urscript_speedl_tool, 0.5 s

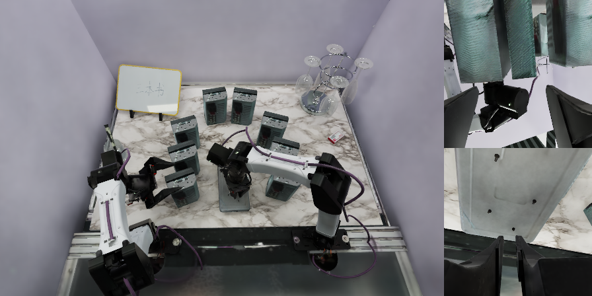R 60 861 302, -4 100 4, 94 2 33, 17. L -156 749 319, 69 65 32, -36 -8 93, 85. Camera 940, 1 87 50, 100 -1 0

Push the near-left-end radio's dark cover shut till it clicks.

speedl(in_tool([0.001, -0.002, 0.002, 0.00, 0.01, 0.00]), a=5) # right
rq_move(207) # right
speedl(in_tool([-0.001, 0.001, 0.002, 0.00, 0.00, 0.00]), a=5) # left
rq_move(20) # left
